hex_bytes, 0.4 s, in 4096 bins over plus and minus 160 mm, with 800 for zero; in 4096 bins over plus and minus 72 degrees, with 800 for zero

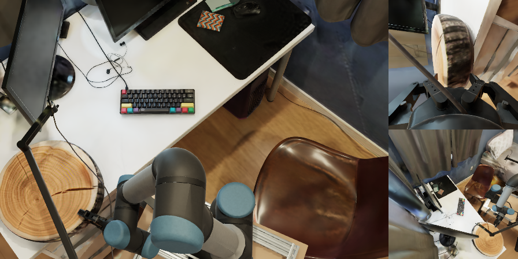R -367 1534 316, -81 41 41, 37 91 -19, 85. Camera 1603, 0 92 39, 100 0 0

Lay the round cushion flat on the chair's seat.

82C80594B88A8007FB004
